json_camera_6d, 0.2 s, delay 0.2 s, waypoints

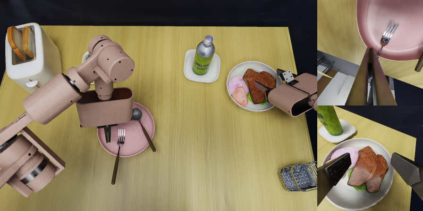R 381 -92 786, -26 -42 87, 89 -46 4, 82. L -163 102 733, -11 71 69, 95 -12 27, 0. Camera 802, -4 -35 -94
{"right": {"position": [0.381, -0.092, 0.786], "rotation": [-0.382, -0.781, -0.494, 0.886, -0.461, 0.044], "gripper": 0.082}, "left": {"position": [-0.163, 0.102, 0.733], "rotation": [-0.275, -0.694, 0.665, 0.955, -0.118, 0.273], "gripper": 0.000}}

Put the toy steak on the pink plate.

{"right": {"position": [0.364, -0.102, 0.811], "rotation": [-0.380, -0.775, -0.505, 0.883, -0.466, 0.051], "gripper": 0.082}, "left": {"position": [-0.143, 0.132, 0.716], "rotation": [-0.054, -0.685, 0.726, 0.998, -0.024, 0.051], "gripper": 0.022}}
